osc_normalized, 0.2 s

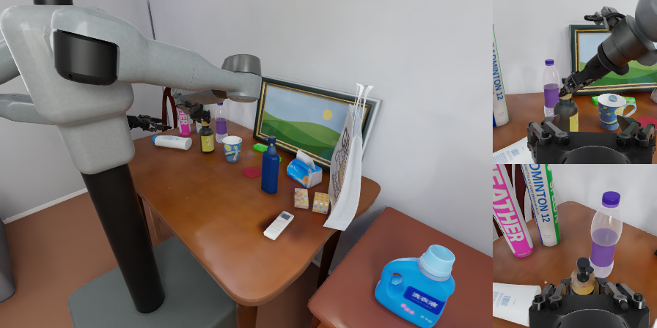R 501 235 160, 54 51 -67, 69 -72 0, 35. L 297 209 211, 95 -15 -28, -15 -99 1, 89. Camera -108 -781 614, 56 65 -51, 76 -65 0

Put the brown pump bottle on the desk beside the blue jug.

[-0.009, -0.003, 0.091, -0.005, 0.004, 0.002, 1.00, 0.000, 0.000, 0.000, 0.000, 0.000, 0.000, -1.00]
